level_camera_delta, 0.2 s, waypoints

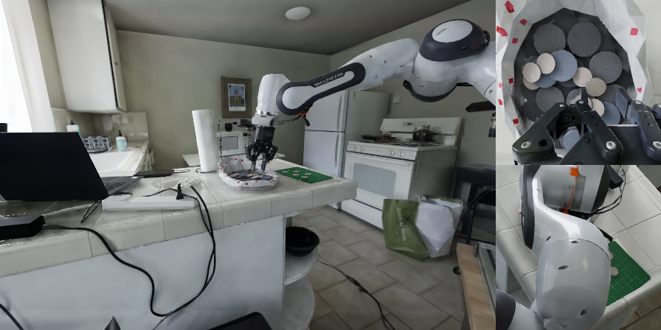R 37 186 807, -17 98 8, 88 11 46, 42. Camera 237, 0 21 98, 100 2 0

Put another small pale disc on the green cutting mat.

R492508504501500499499
